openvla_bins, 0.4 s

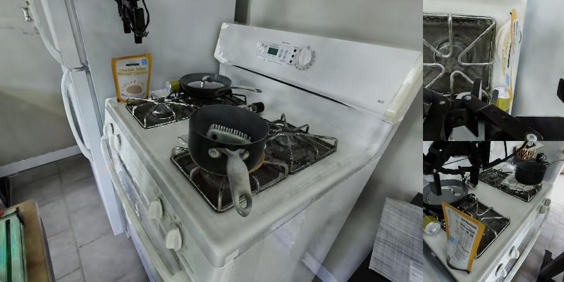R -259 -338 725, -14 72 68, -58 -61 53, 84. Camera 348, 4 -85 -53

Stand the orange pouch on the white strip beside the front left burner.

128 128 128 128 128 129 254
